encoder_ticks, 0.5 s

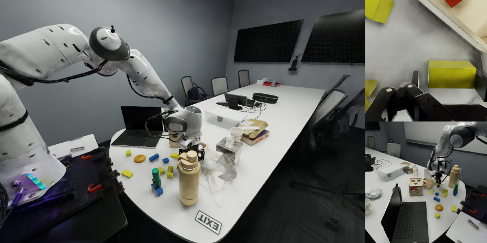R joints 15 66 -30 -98 55 146 80, 580 -166 27, -2 1 -100, 76 -64 -2, 73. Camera 189 -573 584, 57 69 -44, 77 -64 -1
2217,2794,1703,934,2677,3715,2953,73

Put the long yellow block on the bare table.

2202,2816,1715,960,2681,3732,2953,29
